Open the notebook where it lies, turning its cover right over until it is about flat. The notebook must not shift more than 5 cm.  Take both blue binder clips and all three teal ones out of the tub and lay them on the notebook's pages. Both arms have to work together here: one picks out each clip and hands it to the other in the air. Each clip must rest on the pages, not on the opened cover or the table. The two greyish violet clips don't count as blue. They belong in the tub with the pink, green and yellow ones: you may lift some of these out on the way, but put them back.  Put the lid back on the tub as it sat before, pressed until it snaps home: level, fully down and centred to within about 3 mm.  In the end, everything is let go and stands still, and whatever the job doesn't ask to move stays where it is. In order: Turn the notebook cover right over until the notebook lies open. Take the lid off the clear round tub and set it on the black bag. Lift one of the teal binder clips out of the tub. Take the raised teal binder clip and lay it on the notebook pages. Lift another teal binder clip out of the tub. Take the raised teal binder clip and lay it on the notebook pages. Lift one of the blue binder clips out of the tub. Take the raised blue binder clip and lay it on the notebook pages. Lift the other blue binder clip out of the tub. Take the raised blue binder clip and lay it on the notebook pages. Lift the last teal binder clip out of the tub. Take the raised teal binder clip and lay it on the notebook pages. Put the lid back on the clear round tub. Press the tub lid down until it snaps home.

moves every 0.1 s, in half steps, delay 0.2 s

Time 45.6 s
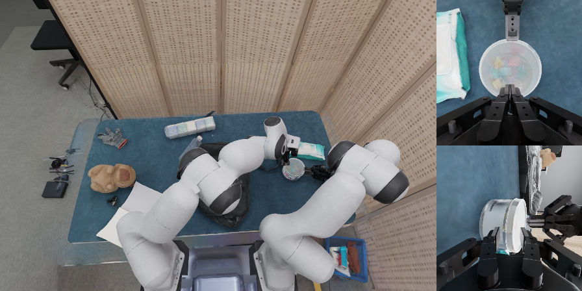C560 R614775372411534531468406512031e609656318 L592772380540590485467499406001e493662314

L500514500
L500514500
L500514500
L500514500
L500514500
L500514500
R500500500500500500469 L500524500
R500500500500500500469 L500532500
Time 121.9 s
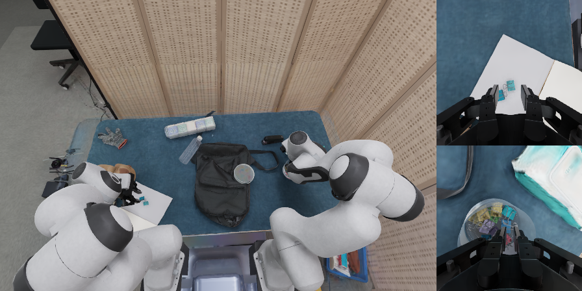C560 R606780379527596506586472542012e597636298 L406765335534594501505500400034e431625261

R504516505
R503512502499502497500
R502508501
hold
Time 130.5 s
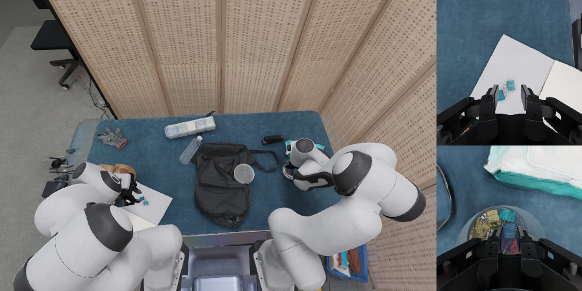C560 R605784380519597515598481499021e599637299 L406765335534594501505500400034e431625261

R497488498
R495476497
R497478498
R499490497
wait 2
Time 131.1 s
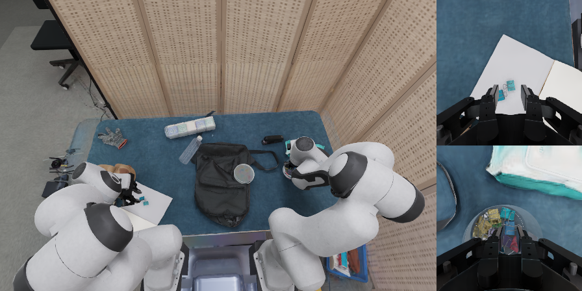C560 R604781379520597514598480499021e596635298 L406765335534594501505500400034e431625261

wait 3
R505504503500500500491
R508508505497500501491
R513512506496500500494
R511510505
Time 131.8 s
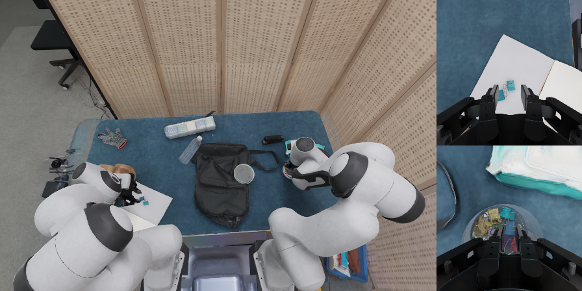C560 R605782379519597514598481499012e598636298 L406765335534594501505500400034e431625261

R505506503498502499500
hold
hold
hold
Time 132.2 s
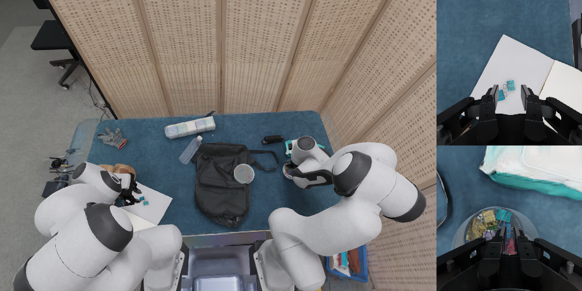C560 R607783380519597512598481499012e600637299 L406765335534594501505500400034e431625261

hold
hold
R500504500
R500508500
R500512500
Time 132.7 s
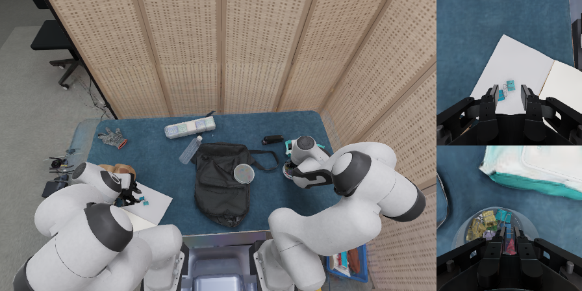C560 R607784380520597512598480499012e600638299 L406765335534594501505500400034e431625261

R502510501
R502510501
R502508501
R500500500
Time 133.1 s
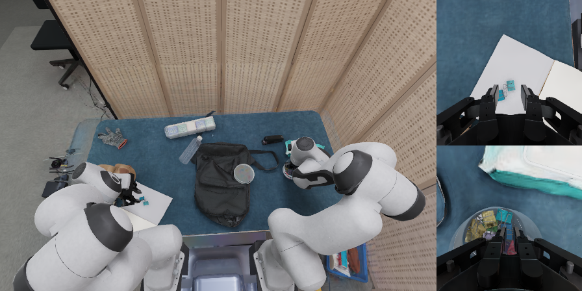C560 R607785380520597512598480499012e601639300 L406765335534594501505500400034e431625261

R500500500
hold
hold
hold
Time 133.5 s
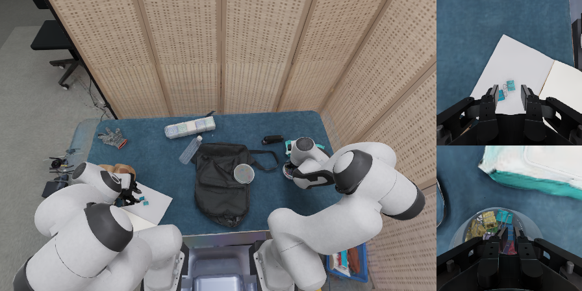C560 R607786380520597512598480499012e601639301 L406765335534594501505500400034e431625261

R504500498504504493500
R507502497508510488500
R505502496505506489500
R502502497
R502500497
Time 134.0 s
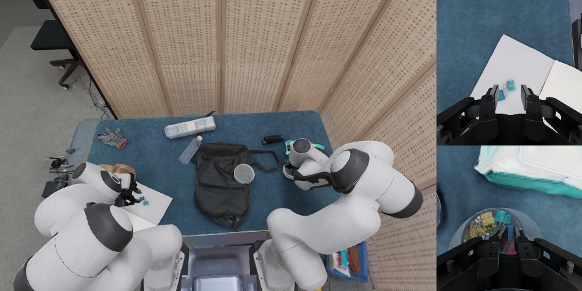C560 R607786380526595515597475494012e600639302 L406765335534594501505500400034e431625261

R502500497
R500500500
hold
hold
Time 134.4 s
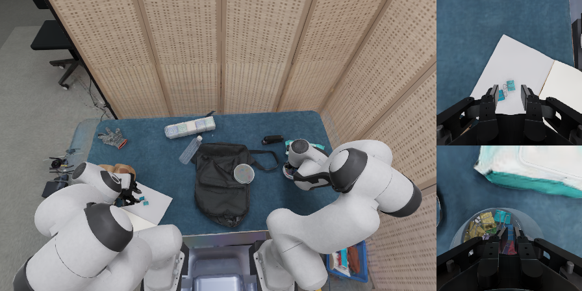C560 R607786380526596514597475494012e599638302 L406765335534594501505500400034e431625261

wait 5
R495490497498502506509
R489478495497502512509
R491480496499500509506
R498490496
hold
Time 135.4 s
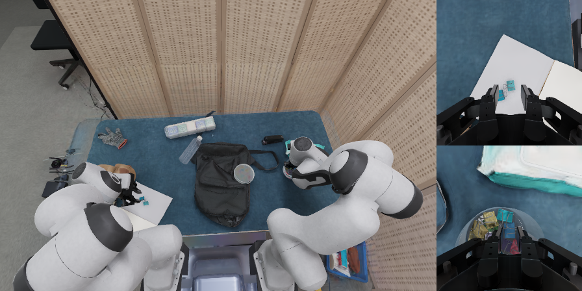C560 R606783380521597513598480494021e598637301 L406765335534594501505500400034e431625261

hold
hold
hold
hold
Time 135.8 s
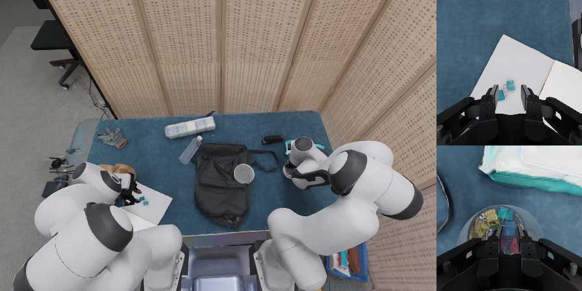C560 R606783379521597513598479494021e597637300 L406765335534594501505500400034e431625261

hold
hold
R502502501
R502506504
R502508504
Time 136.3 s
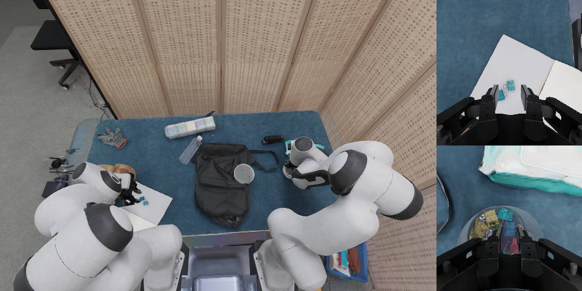C560 R606783380521597513598479494021e598637300 L406765335534594501505500400034e431625261

R502510504
R503510502
R502510501
R502510501
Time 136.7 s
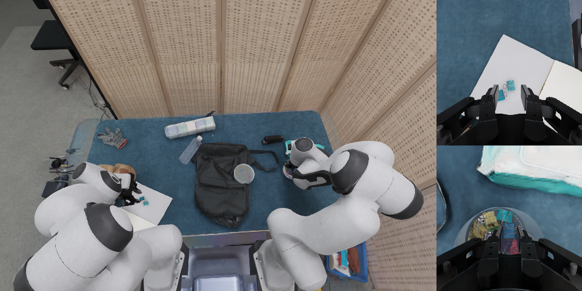C560 R607785380521597513598480494021e599638301 L406765335534594501505500400034e431625261

R500500500
hold
hold
hold
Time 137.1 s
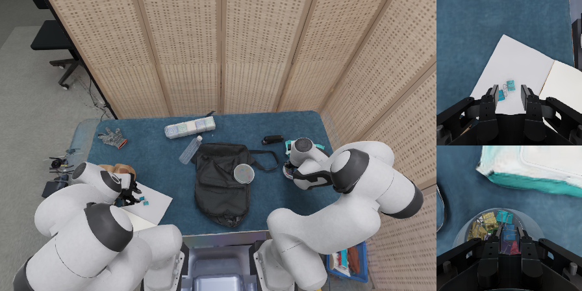C560 R607786380521597513598480494021e600638301 L406765335534594501505500400034e431625261

R498496499
R498492499
R498492499
R499496497
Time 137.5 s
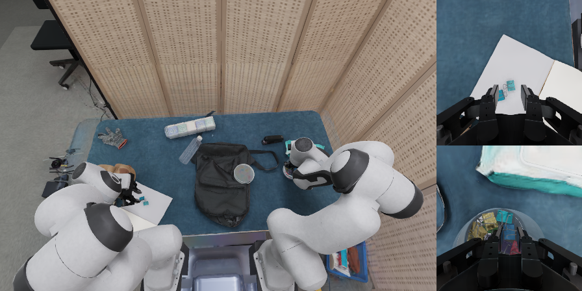C560 R606785380521597513598480494021e600638301 L406765335534594501505500400034e431625261

R500500500
R501500503
hold
R499502502
R499506502
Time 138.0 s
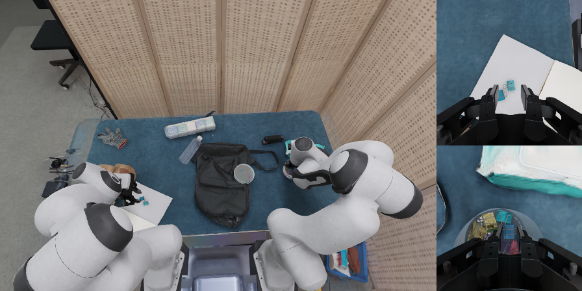C560 R607784381521597513598479494021e599638301 L406765335534594501505500400034e431625261

R501510503
R502512504
R503512502
R504514500
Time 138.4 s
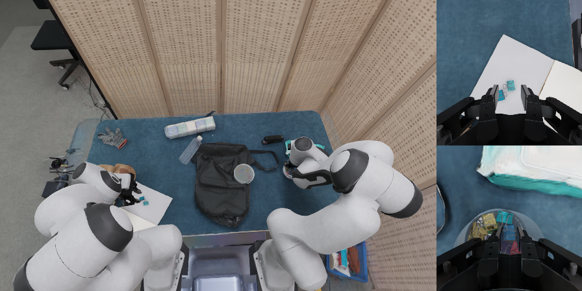C560 R607786381521597513598479494021e600638302 L406765335534594501505500400034e431625261

R500500500
hold
R498498499
hold
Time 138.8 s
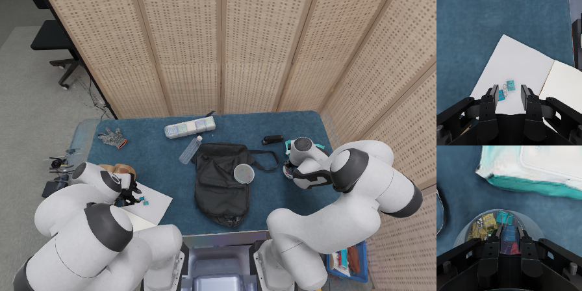C560 R607786381521597513598479494021e600639302 L406765335534594501505500400034e431625261

hold
R498496499503500495500
R497494498507502493500
R497494498506502494500
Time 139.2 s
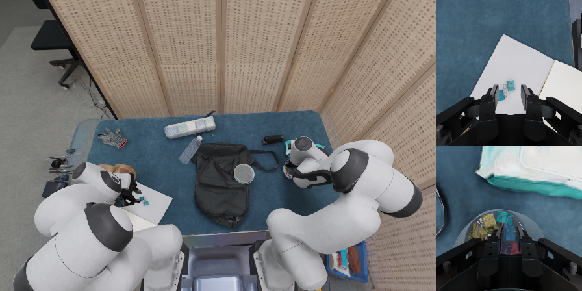C560 R607785381522597514598479494021e599638302 L406765335534594501505500400034e431625261

hold
hold
R502502501
R502504501
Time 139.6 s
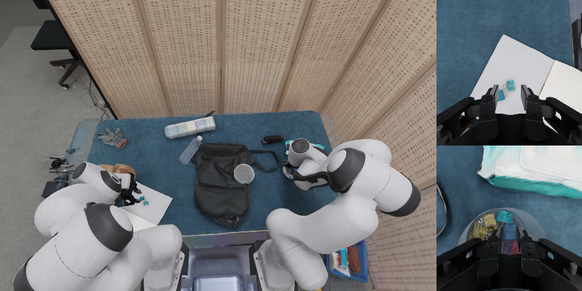C560 R606785381525596516597476492021e598638302 L406765335534594501505500400034e431625261

R503508502
R502510504
R502510504
R500500500
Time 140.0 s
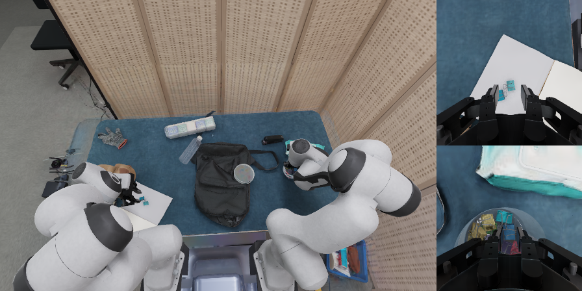C560 R607785381524596516597477492021e598638302 L406765335534594501505500400034e431625261

R500500500
hold
hold
hold
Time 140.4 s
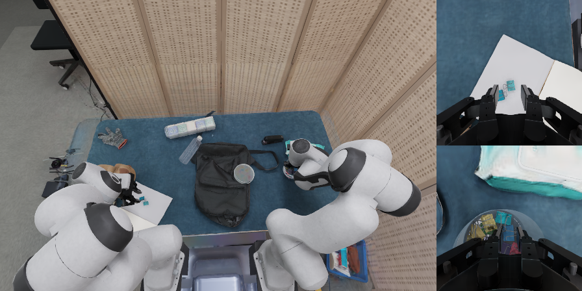C560 R607785382524596516597477492021e599638303 L406765335534594501505500400034e431625261

R500502500
R502506501
R502508501
R502510501
R500500500
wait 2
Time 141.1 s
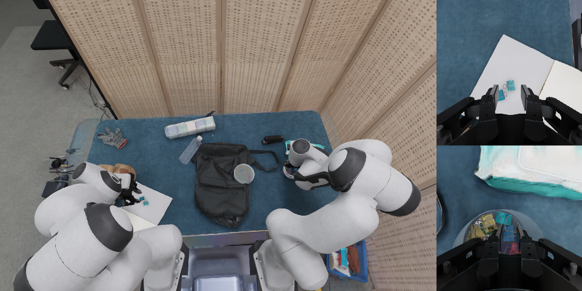C560 R607786382525596516597476492021e599638303 L406765335534594501505500400034e431625261

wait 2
R498498499
R498494499
R498494499
R498496499
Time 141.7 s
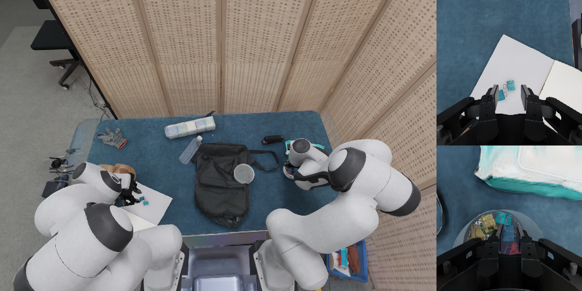C560 R607785382524596516597477492021e599638303 L406765335534594501505500400034e431625261

R497500498
R495500497
hold
hold
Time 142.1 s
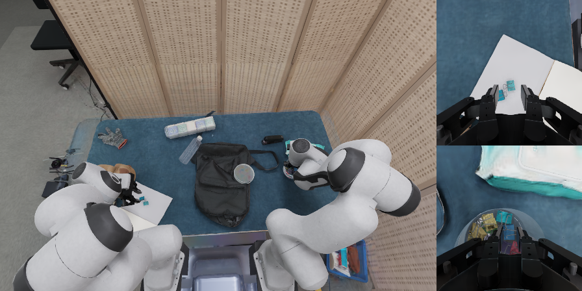C560 R606785381524596516597477492021e598638302 L406765335534594501505500400034e431625261

hold
hold
hold
hold
